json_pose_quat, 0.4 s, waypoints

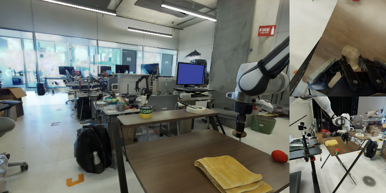R 674 -175 76, 2 -3 -100, -51 86 -4, 30. Camera 264 527 367, 90 -40 -18, -40 -92 4
{"arm": {"position": [0.674, -0.175, 0.076], "rotation": [0.008, -0.266, 0.964, -0.018], "gripper": 0.030}}

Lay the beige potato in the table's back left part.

{"arm": {"position": [0.658, -0.167, 0.083], "rotation": [-0.003, -0.259, 0.966, 0.000], "gripper": 0.000}}
